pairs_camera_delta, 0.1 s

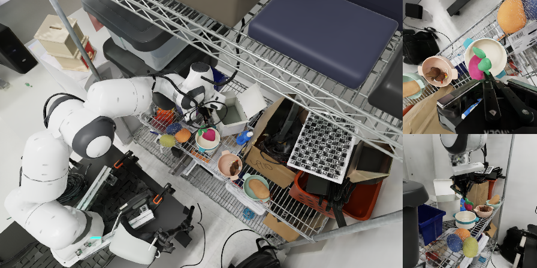R 29 -42 1222, 9 59 80, -30 -75 58, 2. Camera 1251, -2 -45 -89

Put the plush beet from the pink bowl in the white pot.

position x=+3 y=-8 z=+38 rotation rx=-6.7 ry=-6.0 rz=-10.7 grip=-2
